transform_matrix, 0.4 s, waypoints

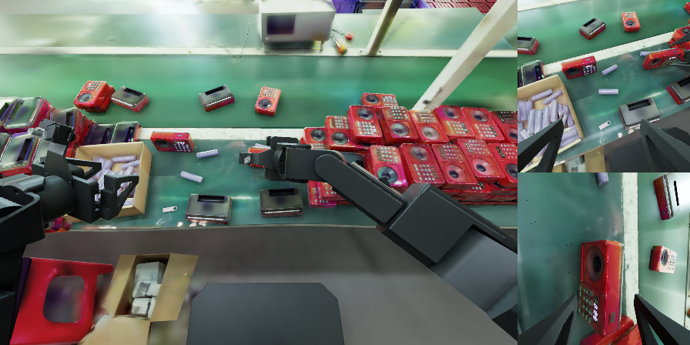R 564 -7 85, 60 29 -75, 79 -5 61, 57. L 420 281 242, 73 -25 -64, -34 -94 -1, 78. Base. Camera 218 24 597, 50 0 -86, 0 -100 0
right matrix: -0.139 0.790 0.597 0.564 0.954 -0.054 0.294 -0.007 0.264 0.611 -0.746 0.085; gripper: 0.057
left matrix: 0.602 -0.335 0.725 0.420 -0.220 -0.942 -0.253 0.281 0.768 -0.008 -0.641 0.242; gripper: 0.078
base: 0.000 0.000 0.000

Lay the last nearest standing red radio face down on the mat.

right matrix: -0.143 0.787 0.600 0.566 0.952 -0.055 0.300 -0.003 0.269 0.614 -0.742 0.088; gripper: 0.058
left matrix: 0.602 -0.335 0.725 0.420 -0.220 -0.942 -0.253 0.281 0.768 -0.007 -0.641 0.242
